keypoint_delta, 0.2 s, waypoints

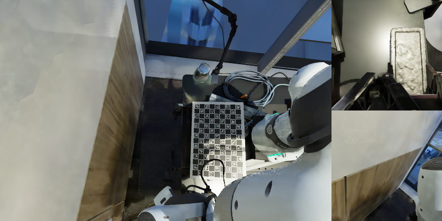R 122 818 -119, 48 88 -2, -8 2 -100, 47. Camera 838, 0 95 30, 100 0 0

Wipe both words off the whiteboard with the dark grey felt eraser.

R507508509502497454509494536
